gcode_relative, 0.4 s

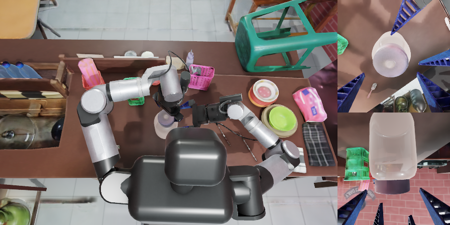R 326 -5 186, 0 87 -50, -100 0 0, 103. L 332 51 244, 0 0 -100, -68 -73 0, 103. Camera -18 41 1144, 37 0 -93, 2 -100 1

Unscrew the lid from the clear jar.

T1 G91 G1 X-0.5 Y8.8 Z-9.6 A-0.1 B-0.1 C0.1 S103.4
T2 G91 G1 X-1.1 Y2.3 Z-23.4
